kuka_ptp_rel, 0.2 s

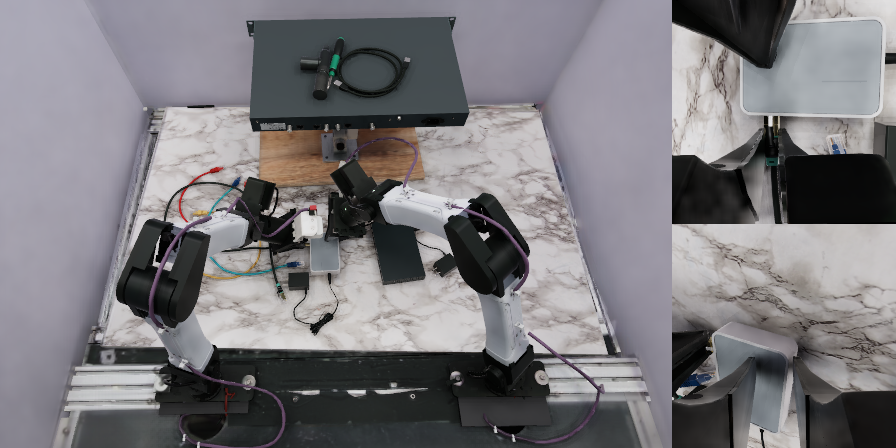R joints 40 119 82 -23 -6 37, 336 32 32, 30 40 -87, 12 -92 -38, 30. L joints -19 100 49 -8 41 60, 319 112 28, 16 -73 -67, -98 -7 -16, 12. Camera -156 40 965, 49 -1 -87, -2 -100 0

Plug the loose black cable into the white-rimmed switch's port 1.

R: PTP_REL {A1 -0.01, A2 -0.03, A3 -0.08, A4 0.06, A5 0.04, A6 0.00}
R: GRIP(29.0)
L: PTP_REL {A1 0.72, A2 1.09, A3 0.47, A4 0.25, A5 1.00, A6 0.61}
L: GRIP(0.0)
